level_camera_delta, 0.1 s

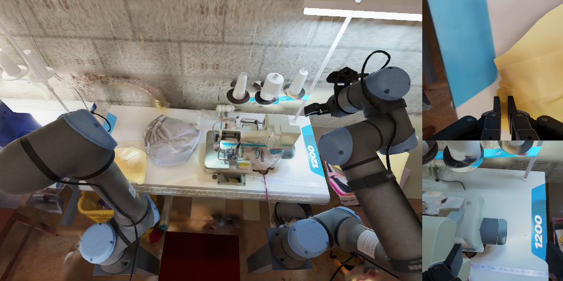R 402 591 528, -1 88 48, 100 -1 4, 87. L -537 987 543, 0 100 0, 98 0 -20, 9. Camera 1018, 2 82 57, 100 -3 0

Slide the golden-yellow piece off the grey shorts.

L483501501500503500491
